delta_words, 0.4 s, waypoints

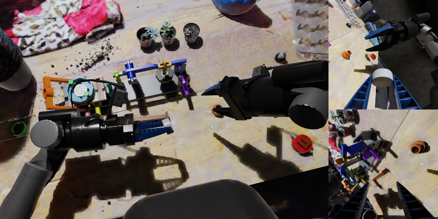R 126 696 247, -58 78 24, 59 61 -53, 55. L 2 675 173, 99 2 14, 9 -85 -53, 40. Camera 841, 0 95 31, 100 0 0

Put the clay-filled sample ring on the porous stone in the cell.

R left 77 up 23 near 18 ccw 1 close 1 L left 57 down 12 away 33 tipaway 7 ccw 13 tipright 2 close 40
